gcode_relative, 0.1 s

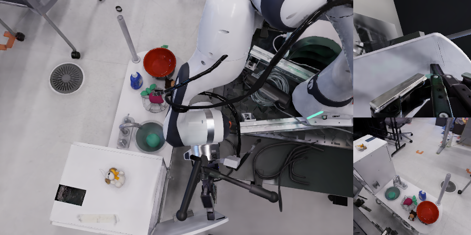R 278 446 368, -28 94 -19, 24 26 94, 0. Camera 396 396 1221, 6 -26 -96, -98 -21 0

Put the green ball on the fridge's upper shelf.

G91 G1 X11.8 Y-5.8 Z-2.7 A-1.1 B-0.5 C-0.4 S0.4
